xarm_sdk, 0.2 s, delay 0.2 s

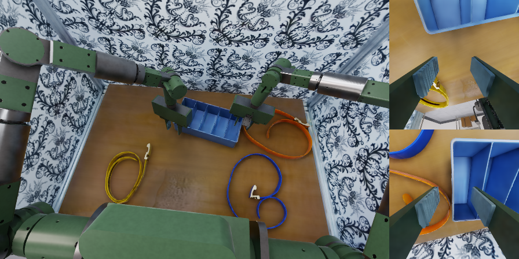R 465 -206 114, -3 8 -100, 24 97 7, 50. L 413 91 114, -17 0 -99, -39 -92 7, 51. Camera 65 -34 829, 44 4 -90, 10 -99 0
right.set_servo_cartesian([464.6, -205.6, 114.0, 176.1, -2.7, 166.5])
right.set_gripper_position(497)
left.set_servo_cartesian([412.5, 90.6, 114.4, 176.1, 9.0, -23.5])
left.set_gripper_position(501)

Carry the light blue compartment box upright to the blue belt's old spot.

right.set_gripper_position(491)
left.set_servo_cartesian([520.6, 81.1, 115.1, 175.7, 4.8, -14.8])
left.set_gripper_position(489)
